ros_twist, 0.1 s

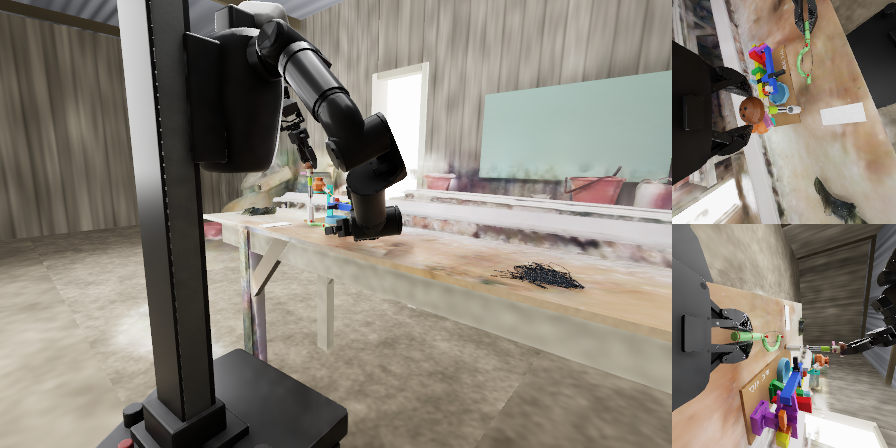R 306 -96 22, 36 89 -26, 93 -37 1, 16. L 467 140 235, 39 -16 -91, 40 92 1, 54. Camera -577 -840 258, 76 62 -18, 63 -77 0

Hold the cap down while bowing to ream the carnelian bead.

right_twist: {linear: {x: 0.000, y: 0.000, z: 0.000}, angular: {x: 0.00, y: 0.00, z: 0.00}}
right_gripper: {position: 0.000}
left_twist: {linear: {x: 0.008, y: -0.001, z: -0.015}, angular: {x: 0.06, y: 0.02, z: 0.02}}
left_gripper: {position: 0.039}
